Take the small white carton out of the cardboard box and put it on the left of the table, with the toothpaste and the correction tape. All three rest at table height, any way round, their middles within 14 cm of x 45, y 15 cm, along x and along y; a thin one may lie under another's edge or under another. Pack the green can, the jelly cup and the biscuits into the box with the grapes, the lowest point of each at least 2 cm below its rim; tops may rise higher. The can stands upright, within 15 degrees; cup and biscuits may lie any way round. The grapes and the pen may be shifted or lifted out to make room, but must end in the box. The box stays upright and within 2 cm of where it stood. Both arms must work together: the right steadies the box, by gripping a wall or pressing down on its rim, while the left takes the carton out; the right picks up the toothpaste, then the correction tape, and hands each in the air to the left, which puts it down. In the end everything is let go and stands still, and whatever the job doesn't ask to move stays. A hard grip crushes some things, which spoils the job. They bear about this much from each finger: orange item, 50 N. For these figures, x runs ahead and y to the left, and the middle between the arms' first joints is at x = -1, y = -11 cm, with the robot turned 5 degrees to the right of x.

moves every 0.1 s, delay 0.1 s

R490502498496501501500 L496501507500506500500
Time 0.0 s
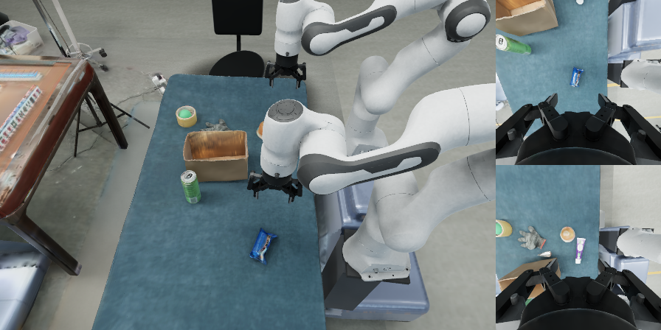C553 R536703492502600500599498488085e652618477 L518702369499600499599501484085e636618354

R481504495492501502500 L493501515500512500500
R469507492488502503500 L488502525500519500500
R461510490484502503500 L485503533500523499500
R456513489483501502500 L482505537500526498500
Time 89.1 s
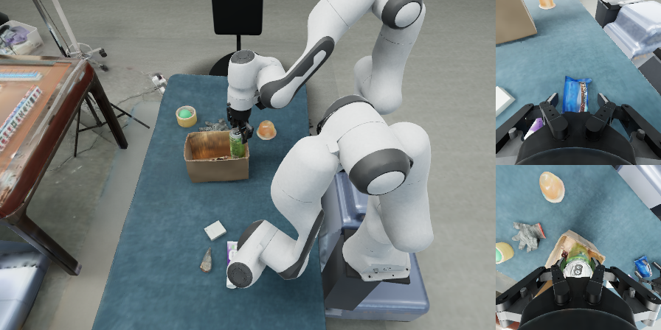C553 R493731455494600497556501417055e599612479 L515774369524577559593500463082e556623353

R486525494
R486519494
R486515494498499502490
R500500500500500500490 L500500500
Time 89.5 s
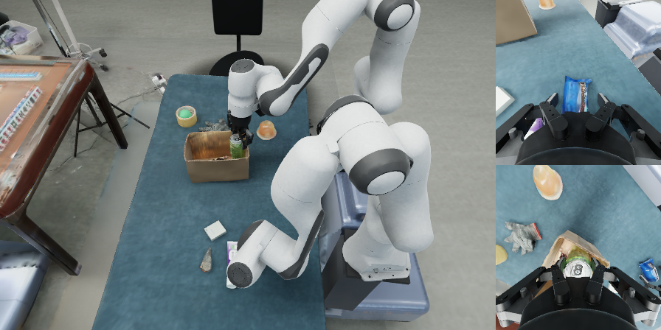C553 R493737455495600497556500417055e594613478 L515774369524577560593500463082e556623353

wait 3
R499498500500501500490
R497496499500502500490
R495496498500507500490
R493496497499512500490
R492497496499513501490
R491497495500511501490
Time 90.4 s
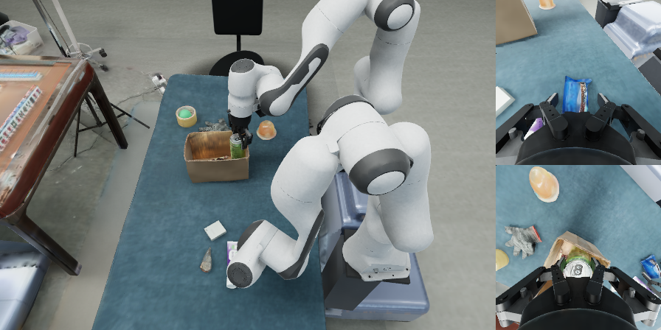C553 R493737455495600497550500413055e594613478 L515774369524577560593500463082e556623353

R490500495500507501490
R490504495500504502490
R489508495
R489512495
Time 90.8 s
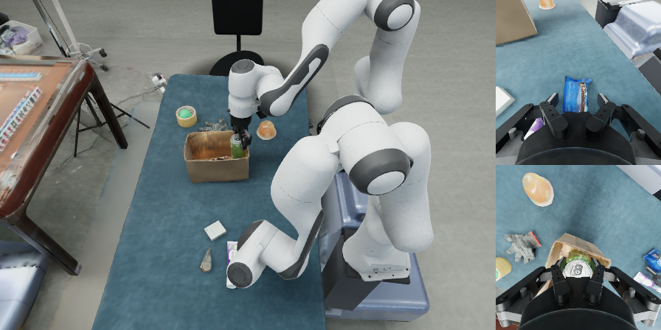C553 R494738455495600497543499409055e594613478 L515774369524577560593500463082e556623353

R488513495
R488513495
R488511495
R487509495
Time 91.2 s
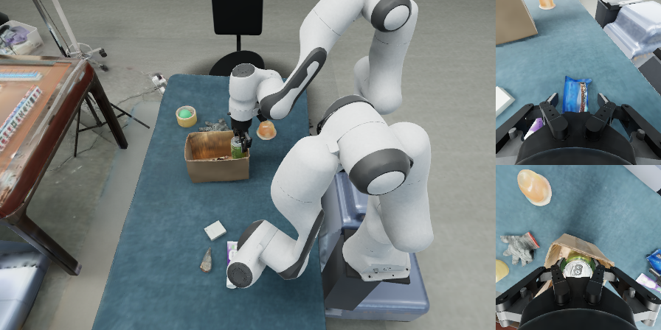C553 R494742455495600497542499409055e592614478 L515774369524577560593500463082e556623353

R488509495
R488509495
R489507495
R489505495
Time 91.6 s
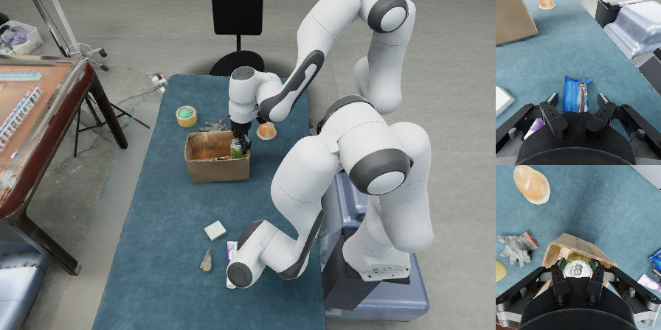C553 R493744455495600497542499409055e590614477 L515774369524577560593500463082e556623353

R489502495
R489501495
R489500495
R489500495
R490500496
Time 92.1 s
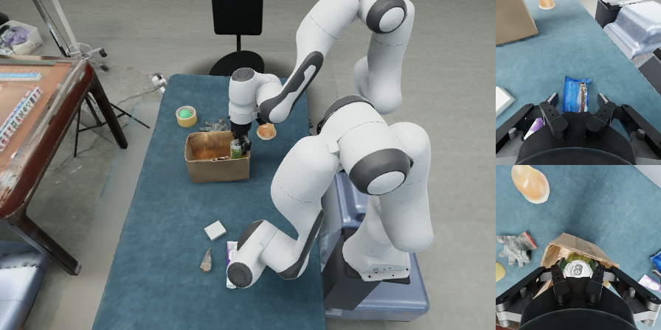C553 R493745455495600497542499409055e589614477 L515774369524577560593500463082e556623353

R491499497
R492499498
R493498499
R495499500
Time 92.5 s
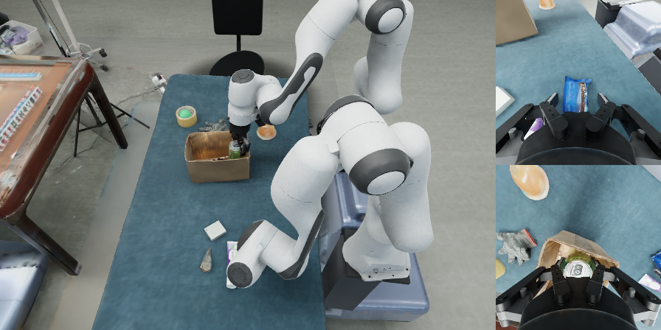C553 R492745454493600497542500409055e588615477 L515774369524577560593500463082e556623353

R498500501
hold
R502500501
R502499501
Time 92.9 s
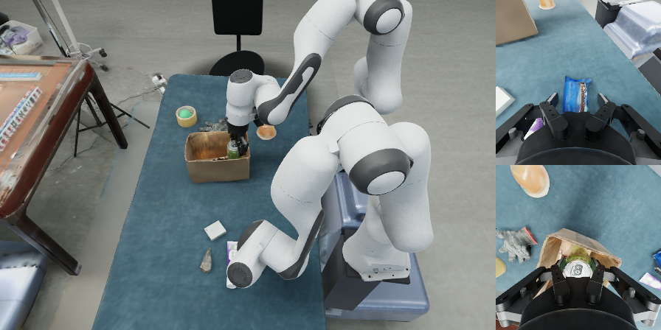C553 R490745454493600497542500409055e587615477 L515774369524577560593500463082e556623353

R502499500
R502499500
R502499500
R502499501
R502499501
R502499501
R502499501
R502499501
R502499500
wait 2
R501499500500500500517 L500500500500500500460
R501499500500500500517 L500500500500500500460
R501498500500500500517 L500500500500500500460
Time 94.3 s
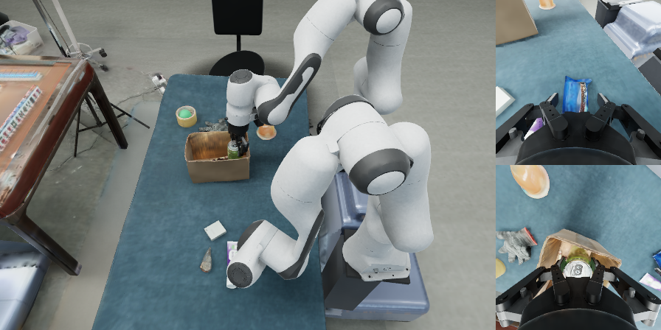C553 R491746454494600497542500409058e587615477 L515774369524577560593500463075e556623353

R501499500500500500511 L500500500500500500460
R502491500 L501500500500500500460
R502483501 L501500500500500500460
R502474501 L501490500500500500460
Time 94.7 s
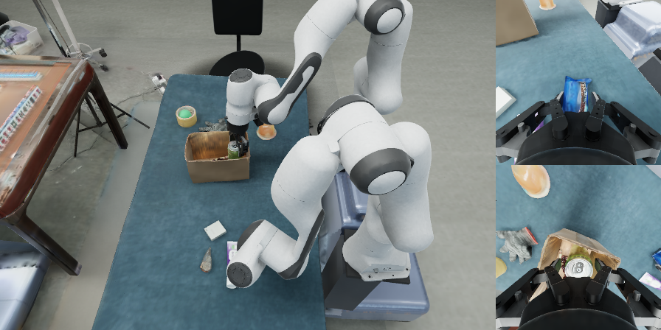C553 R490744454493600497542500409072e588615477 L515773369524577560593500463055e556622353

R502468500 L501480500
R504461504500497500500 L499462504498497499490
R507456507500495499500 L499445508496495499490
R512466515500488499500 L497441515492491498490
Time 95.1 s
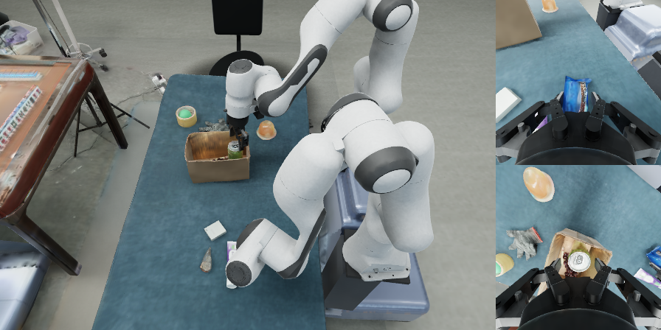C553 R490735454493600498543501410072e594613478 L513769370523577560593499465055e560621354

R515478522500482499500 L497442522489487499490
R515491523499482499500 L501454522490488499490
R519502525499481499500 L501461523488487499490
R522507527499480499500 L500466522487486498490
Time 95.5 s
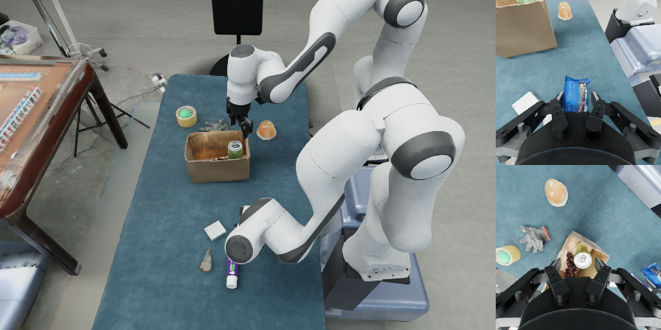C553 R493726460494600499555502417072e602611480 L510753376517581557597496477055e576613356

R521508522499482499500 L499474517488488499490
R522506524499481499500 L496472518487487499490
R523504525499480500500 L495469519486486499490
R521504522498482500500 L496473515488487499490
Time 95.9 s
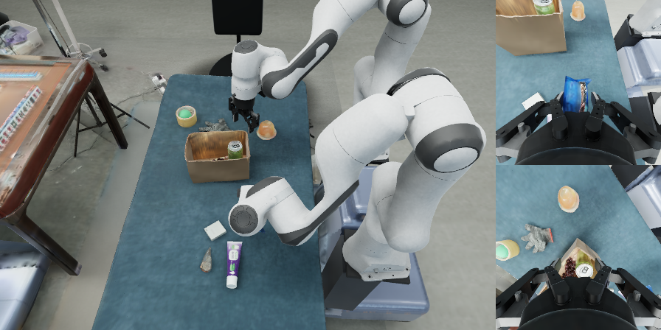C553 R497727467496600499570502428072e605611481 L508744383512586550599491491055e588611358

R522504524498481500500 L494471519488487500490
R523504525499480500500 L492470520487486500490
R521504521499482500500 L493475517488487500490
R521505522499482500500 L490474522488487500490
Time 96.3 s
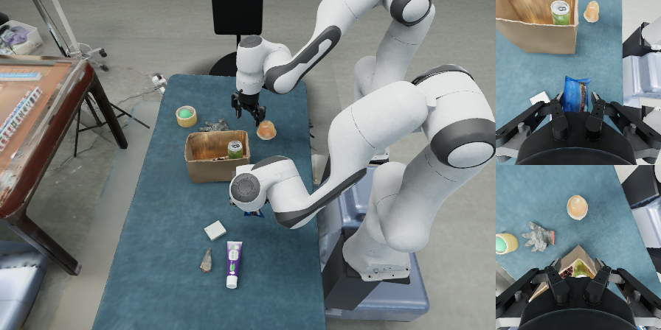C553 R502727474497600498582502442072e609610483 L505735390507591542599489507055e597610360

R521507523499481500500 L485473525488486500490
R520507523500481500500 L483475525488487500490
R521509525500481500500 L479476529488487500490
R520510525500481500500 L476478532489487500490
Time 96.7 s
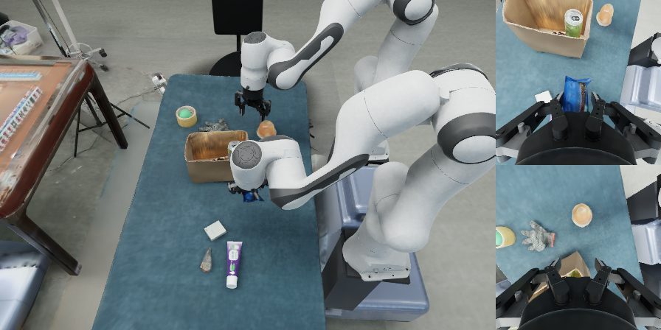C553 R506729480498600498590501457072e612610484 L502728397503595532597489522055e602610362

R520512525500481500500 L474479534489487499490
R520514526501481501500 L472483536489487499490
R519516526501481501500 L469487538490488498490
R518517525501480502500 L468492540491489497490
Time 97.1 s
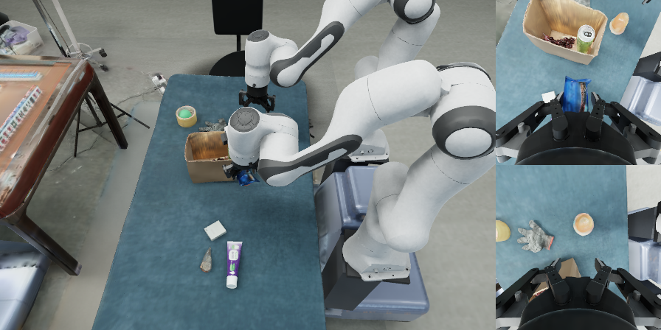C553 R511732487501600498596499474072e613610485 L497720408498597522593493536055e602610364

R513514518500485503500 L473498529494493497490
R513516518500485503500 L472502530495494497490
R514519520500484503500 L470504531494493496490
R516523523501482502500 L467503536493492496490
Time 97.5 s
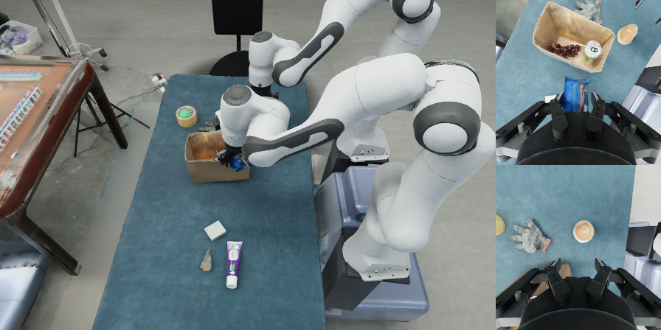C553 R515736492501600498599499489072e614610486 L491718417497599516589495545055e595610366

R513519519500486502500 L473502530495494497490
R512525520500486502500 L471503534496495497490
R511531521501485502500 L470505535495495497490
R513538524501482502500 L467505539494494498490
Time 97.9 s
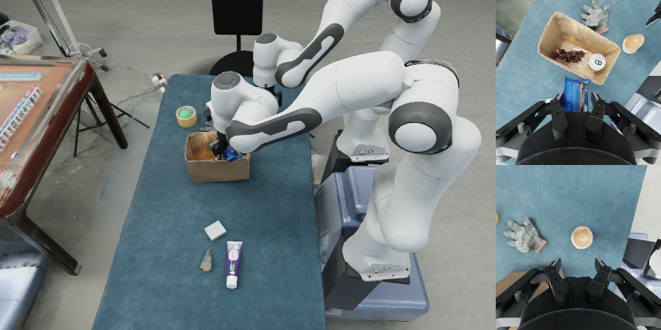C553 R519740498501600498600499502072e614610487 L485717426498599511586496551055e585612368

R510534520501486501500 L473504533496495498490
R508535519501488500500 L472505536496495498490
R505533517502489500500 L471505534496495498490
R504532517502490501500 L471504533495495498490
